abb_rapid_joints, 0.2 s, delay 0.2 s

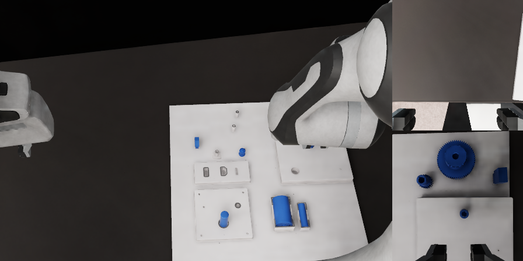R joints -21 10 10 -153 2 163 38, 404 -324 80, 0 4 -100, -11 -99 -4, 23. L joints -1 -37 0 -158 0 119 44, 330 244 308, -2 0 -100, -1 -100 0, 78. Camera -112 9 963, 55 -9 -83, -16 -99 0
T_ROB_R: MoveAbsJ [-21.1,10.4,10.0,-153.4,1.9,163.2,38.4], vmax, fine, tool0;
T_ROB_R: g_MoveTo 22.9;
T_ROB_L: MoveAbsJ [-0.9,-37.4,-0.2,-157.6,0.1,119.2,44.2], vmax, fine, tool0;
T_ROB_L: g_MoveTo 78.0;

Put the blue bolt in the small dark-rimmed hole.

T_ROB_R: MoveAbsJ [-18.2,14.4,6.4,-149.4,-4.0,163.7,43.3], vmax, fine, tool0;
T_ROB_R: g_MoveTo 24.8;
